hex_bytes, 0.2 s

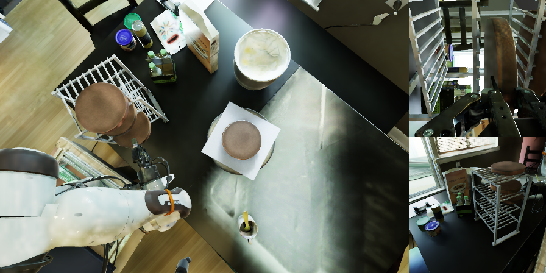R -303 753 64, -40 -1 92, 0 -100 -1, 17. Camera 968, -4 99 11, 100 4 0

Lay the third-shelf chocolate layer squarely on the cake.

7928236EE7FC6D07F3CEA
